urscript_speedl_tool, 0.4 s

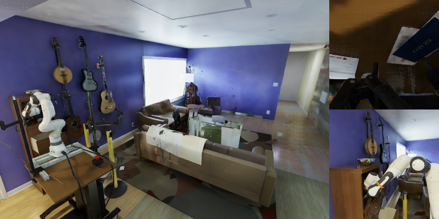R -1859 759 2052, -45 83 32, -58 0 -82, 69. Camera 1016, 0 28 96, 100 0 0

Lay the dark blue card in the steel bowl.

speedl(in_tool([0.000, 0.000, 0.000, 0.00, -0.01, 0.00]), a=5)
rq_move(51)
